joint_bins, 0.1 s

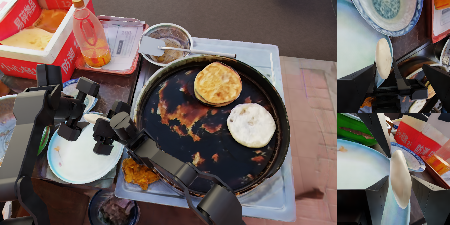R joints 39 141 99 23 -7 -28, 504 194 65, 64 69 -34, 76 -50 41, 39. L joints 0 124 114 -57 17 -57, 513 202 127, 38 -29 -88, 71 -51 48, 86. Camera 152 -3 753, 46 -6 -89, -13 -99 0

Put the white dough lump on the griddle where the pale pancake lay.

128 129 130 127 127 127 113 128 128 128 128 128 128 255
